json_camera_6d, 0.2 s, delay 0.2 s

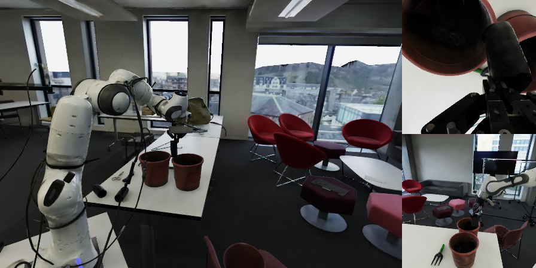R -158 47 1267, -14 77 62, -97 2 -25, 5. Camera 735, 3 -96 -28
{"arm": {"position": [-0.158, 0.047, 1.267], "rotation": [0.205, 0.636, -0.744, -0.968, 0.019, -0.250], "gripper": 0.005}}

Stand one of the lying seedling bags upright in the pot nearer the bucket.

{"arm": {"position": [-0.136, 0.047, 1.296], "rotation": [0.367, 0.726, -0.581, -0.890, 0.093, -0.446], "gripper": 0.000}}
